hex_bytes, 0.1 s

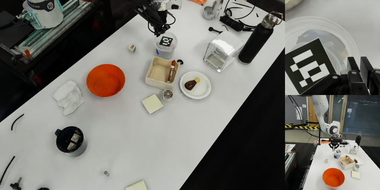R 80 800 758, -1 100 -3, -67 1 74, 10. Camera 903, 1 89 46, 100 -1 0

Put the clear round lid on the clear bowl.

8008008008047FA7FDFFF
